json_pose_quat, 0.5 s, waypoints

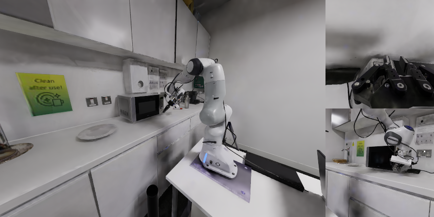R 595 -157 47, 45 43 -78, -47 86 20, 31. Camera -139 627 353, 67 -70 -24, -72 -69 0
{"arm": {"position": [0.595, -0.157, 0.047], "rotation": [0.284, -0.204, 0.921, 0.169], "gripper": 0.031}}

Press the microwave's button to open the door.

{"arm": {"position": [0.630, -0.159, 0.047], "rotation": [0.289, -0.216, 0.917, 0.167], "gripper": 0.030}}
